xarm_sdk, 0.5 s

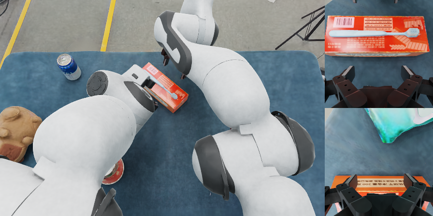R 718 -50 61, -20 19 -96, -66 -75 -1, 85. L 593 56 64, 33 -31 -89, -67 -74 1, 85. Camera 216 -6 859, 39 0 -92, 2 -100 1
right.set_servo_cartesian([717.9, -50.2, 60.7, -179.4, 15.9, -41.2])
right.set_gripper_position(847)
left.set_servo_cartesian([593.5, 55.5, 64.4, 179.3, -26.7, -41.8])
left.set_gripper_position(849)

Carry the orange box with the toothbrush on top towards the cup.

right.set_servo_cartesian([718.6, -46.9, 60.0, -180.1, 15.8, -41.4])
right.set_gripper_position(850)
left.set_servo_cartesian([598.3, 55.8, 58.1, 179.8, -26.8, -41.5])
